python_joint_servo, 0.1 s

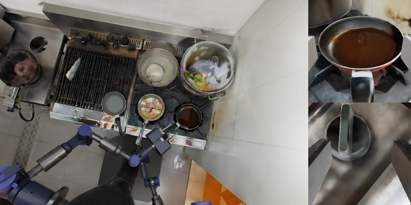R joints 63 -105 -104 -77 6 -16 -151, 235 -36 -100, 83 42 -37, 0 67 75, 45. L joints 37 105 5 -77 18 67 -87, 387 -265 163, 70 -63 -33, -67 -74 -1, 62. Camera 388 -138 1240, 14 3 -99, 19 -98 0
right.servo_j([1.099, -1.833, -1.810, -1.344, 0.102, -0.275, -2.628])
right.gripper.move(0.045)
left.servo_j([0.649, 1.831, 0.086, -1.338, 0.319, 1.176, -1.517])
left.gripper.move(0.062)

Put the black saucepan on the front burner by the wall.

finish()
